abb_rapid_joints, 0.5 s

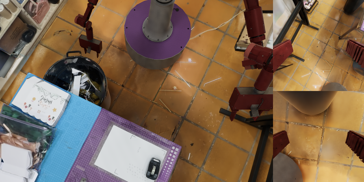R joints 116 -76 -88 -77 17 51 -8, 423 -398 -443, 31 0 -95, 3 -100 1, 92. L joints -1 53 -65 -108 -35 117 -46, 643 557 178, 52 21 -83, 38 -93 0, 92. Base. Camera 884 157 1062, -20 -8 -98, -36 93 0
T_ROB_R: MoveAbsJ [116.0,-76.4,-87.9,-77.1,16.6,51.5,-7.9], vmax, fine, tool0;
T_ROB_R: g_MoveTo 92.0;
T_ROB_L: MoveAbsJ [-1.0,53.1,-65.0,-107.6,-34.5,117.3,-46.5], vmax, fine, tool0;
T_ROB_L: g_MoveTo 92.0;
Set_base [0.0,0.0,0.0];

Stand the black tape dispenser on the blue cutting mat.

Set_base [19.8,0.5,-2.8];
